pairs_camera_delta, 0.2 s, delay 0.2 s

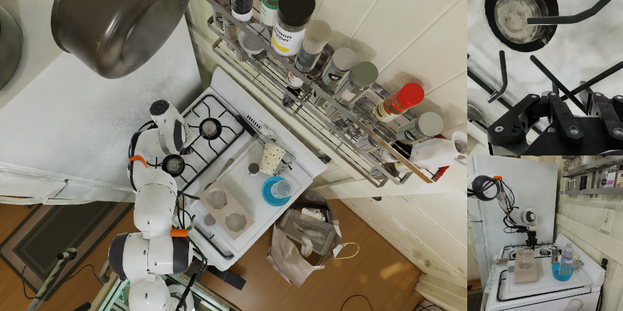R -182 -37 1401, 18 36 92, 1 -93 36, 31. Camera 1422, 0 -16 -99

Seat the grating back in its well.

position x=+3 y=-4 z=+11 rotation rx=-0.3 ry=+0.8 rz=-0.6 grip=-31
